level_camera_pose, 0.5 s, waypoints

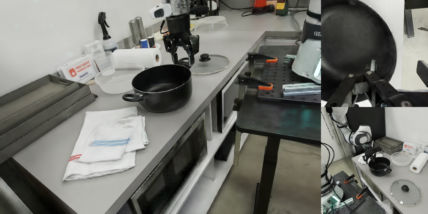R 30 304 728, 0 100 -2, 77 -1 -64, 61. Camera 476, -10 55 83, 99 17 0
R507576432500600498577499436061

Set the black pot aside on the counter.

R507581427501600500575499434060
